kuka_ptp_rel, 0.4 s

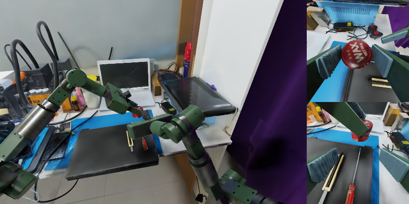R joints 141 -99 -119 -110 -2 104 20, 612 -60 102, 83 18 -54, 22 -98 1, 80. L joints -149 -95 132 -79 -60 79 22, 690 -44 125, 13 -73 -67, -98 -18 0, 56. Torso joints 572. Base. Head -12 33. Camera 133 -12 510, 83 -17 -54, -20 -98 -1

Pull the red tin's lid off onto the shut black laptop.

R: PTP_REL {A1 -1.70, A2 9.94, A3 -2.76, A4 0.02, A5 9.81, A6 -16.32, A7 2.56}
L: GRIP(15.1)
